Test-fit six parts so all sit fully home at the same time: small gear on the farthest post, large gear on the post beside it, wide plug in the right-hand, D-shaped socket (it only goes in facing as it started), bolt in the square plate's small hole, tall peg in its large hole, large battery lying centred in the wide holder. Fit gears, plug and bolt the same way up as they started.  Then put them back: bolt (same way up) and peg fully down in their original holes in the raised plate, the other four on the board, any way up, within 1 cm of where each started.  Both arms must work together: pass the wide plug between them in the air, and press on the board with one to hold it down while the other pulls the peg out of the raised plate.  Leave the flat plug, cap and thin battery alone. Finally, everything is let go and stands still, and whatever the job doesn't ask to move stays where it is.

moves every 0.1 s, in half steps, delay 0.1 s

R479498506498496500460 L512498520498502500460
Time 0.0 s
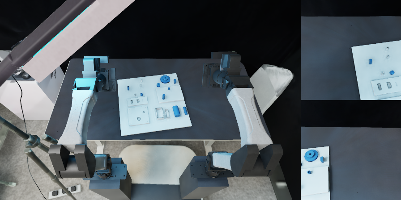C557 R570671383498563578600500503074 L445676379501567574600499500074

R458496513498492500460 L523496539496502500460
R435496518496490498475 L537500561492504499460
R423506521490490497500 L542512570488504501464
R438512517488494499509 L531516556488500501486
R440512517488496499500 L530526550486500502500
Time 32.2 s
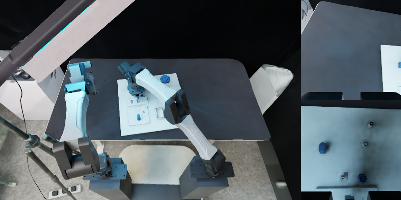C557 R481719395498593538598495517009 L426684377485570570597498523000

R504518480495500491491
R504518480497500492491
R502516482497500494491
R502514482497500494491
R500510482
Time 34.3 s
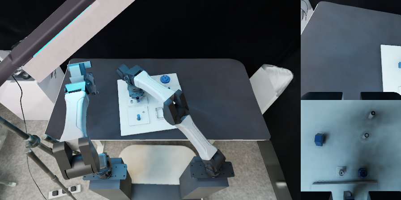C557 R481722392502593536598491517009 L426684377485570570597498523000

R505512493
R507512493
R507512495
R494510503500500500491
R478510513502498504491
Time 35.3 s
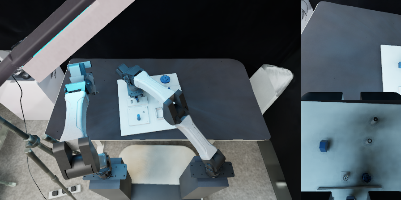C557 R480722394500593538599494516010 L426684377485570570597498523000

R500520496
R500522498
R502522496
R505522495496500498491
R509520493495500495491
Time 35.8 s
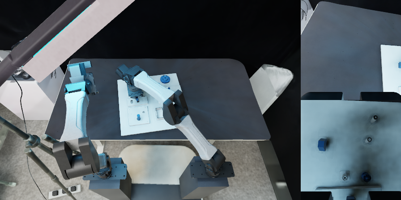C557 R480722393500593537598493516010 L426684377485570570597498523000

R523524477493498493491
R535526464491498491491
R541528457488498486491
R530528467495498491491
R523530477502498498491
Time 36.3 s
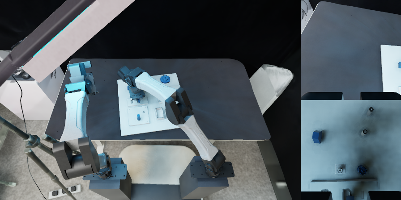C557 R482723390501593537598493516010 L426684377485570570597498523000

R521532480506498501491
R518534482506498501491
R511532489508498501491
R505530495508498501491
R504530497504500498491
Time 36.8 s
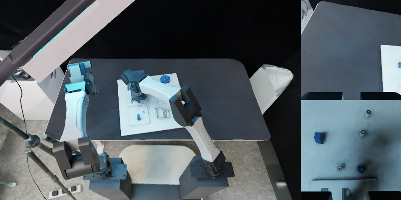C557 R483723390494589546599498516010 L426684377485570570597498523000

R505530495502498498491
R505530495504498500491
R502528496
R502526496500498498491
R500522500500498498491
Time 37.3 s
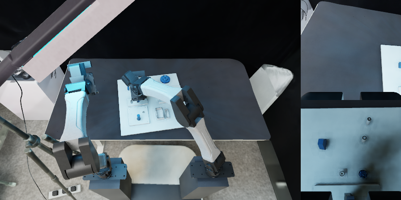C557 R482723392491585552599502515010 L426684377485570570597498523000

R500520502502500498491
R500520500
R502520496
R503520494
R503520494
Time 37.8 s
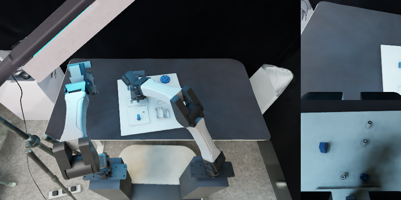C557 R481723393490583554599502515010 L426684377485570570597498523000

R503520494
R503520494
R503518494
R503518494
R503518494
R503518494
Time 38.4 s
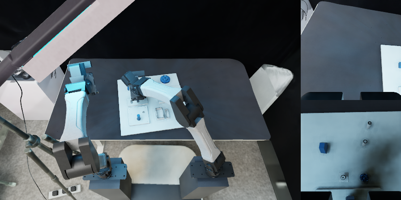C557 R481723393490583555599502515010 L426684377485570570597498523000

R503518494
R503518494
R503516494
R503516494
R503516494
R503516494
R503516494
R503516494
R502502498498500500491
R502490502502500502491
R502486502
R502482502
R502478502
R502474502503500504491
R502474502
R502474500
R502474502
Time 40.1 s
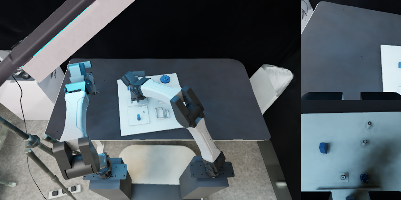C557 R481723393490583555599502515010 L426684377485570570597498523000

R502474502
R502474502
R502474502
R502476502
R502476502
R500476504
R498476504
R497478506
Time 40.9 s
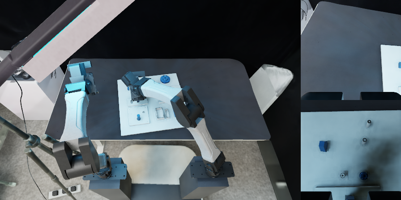C557 R481723392490583555599502515010 L426684377485570570597498523000

R495480507
R495484505
R495492505
R498496504
R498496504
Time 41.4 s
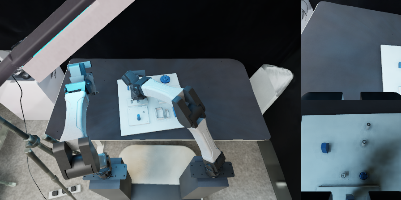C557 R481721392489582556599503515010 L426684377485570570597498523000

R498496504
R498496504
R498496504
R498496504
R498496504
R498496504
R498496504
R498496504
R498496504
R498498504
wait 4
R489494511498500502491
R477486521498500504491
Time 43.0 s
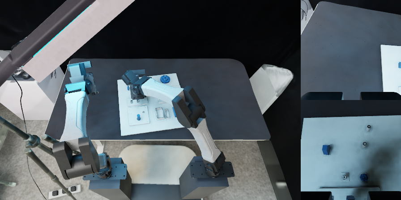C557 R481719393489582556599503515010 L426684377485570570597498523000

R475496521492498501491
R487532508481498492491
R498564498474498485491
R500570500472498484491
R509562493472498484491
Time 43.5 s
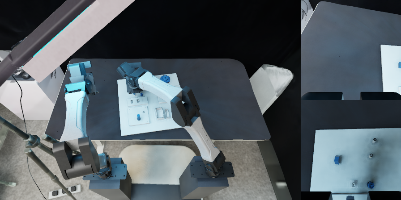C557 R476713396489584554599503515010 L426684377485570570597498523000

R516552488475498487491
R518548484477498487491
R514546486481498490491
R514550488483498490491
R518554484481498488491
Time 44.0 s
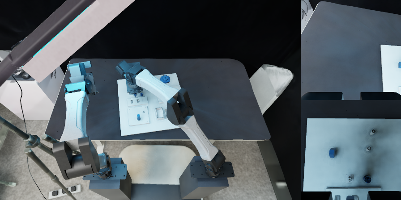C557 R478714395494589546599499516010 L426684377485570570597498523000

R520554482480500485491
R520554484479500487491
R518552488481500490491
R513548490483500492491
R511546493487500492491
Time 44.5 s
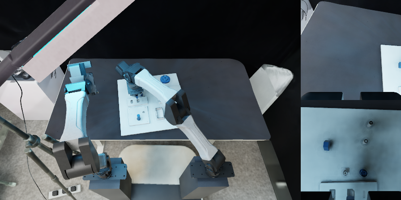C557 R480715393499592540599494516010 L426684377485570570597498523000

R509546493489500495491
R509546493489500495491
R509546491487500492491
R511548491487500492491
R509542495491500495491
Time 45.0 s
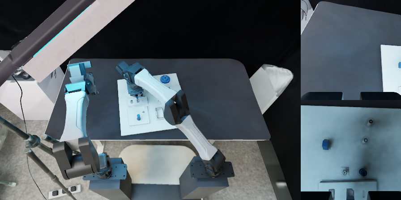C557 R480717392500593538598493516010 L426684377485570570597498523000

R506526497494500497491
R505512495
R502504496
R502502496
R502502496
R502502496
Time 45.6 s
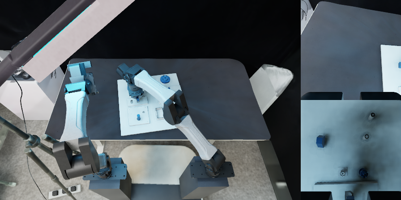C557 R481721392501594535598493516010 L426684377485570570597498523000

hold
R498494502
R496492502
R498492502
R498492502
R498492502
R496502498
R495508495504498502491
R499508490
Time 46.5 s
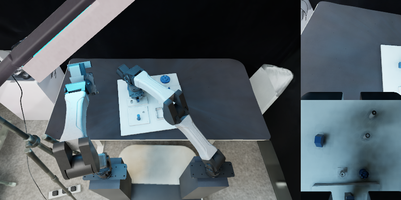C557 R481723392502594535598492516010 L426684377485570570597498523000

R503508488
R507496491
R509496493
R494494503502500498491
R478494512504500502491
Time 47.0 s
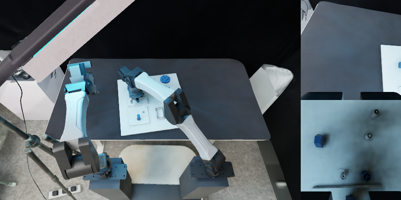C557 R481725392500593536598494516010 L426684377485570570597498523000

R480494514
R489506509502500500491
R493510505500500498491
R496510503
R496510502500500498491
